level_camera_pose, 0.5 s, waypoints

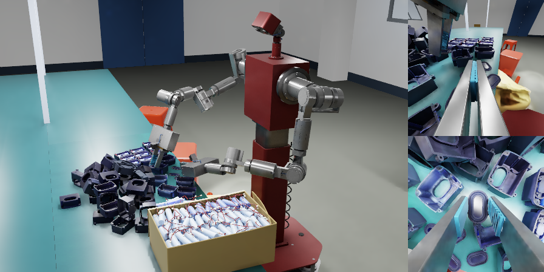R -221 778 1770, -33 90 -28, -65 0 76, 30. L -93 780 1761, -65 24 73, 75 0 67, 0. Camera 840, 0 34 94, 100 0 0
R445695693467590472435500576030 L477695690435524573575500567000

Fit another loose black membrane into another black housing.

R447694700467590472434500576018
